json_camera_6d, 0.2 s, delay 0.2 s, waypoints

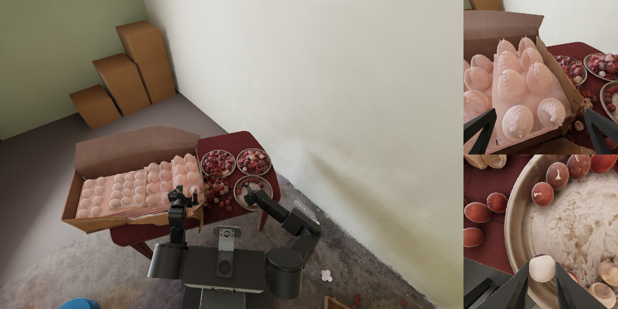R 104 294 1239, -30 36 88, 84 -35 43, 29. L -244 193 1023, 4 -50 87, 100 4 -3, 99. Camera 1204, 1 -63 -78
{"right": {"position": [0.104, 0.294, 1.239], "rotation": [-0.462, -0.864, 0.200, 0.835, -0.348, 0.426], "gripper": 0.029}, "left": {"position": [-0.244, 0.193, 1.023], "rotation": [0.022, -0.866, -0.499, 0.999, 0.040, -0.026], "gripper": 0.099}}

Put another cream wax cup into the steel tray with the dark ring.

{"right": {"position": [0.107, 0.306, 1.250], "rotation": [-0.461, -0.859, 0.221, 0.843, -0.345, 0.413], "gripper": 0.025}, "left": {"position": [-0.244, 0.193, 1.023], "rotation": [0.022, -0.866, -0.499, 0.999, 0.040, -0.026], "gripper": 0.099}}
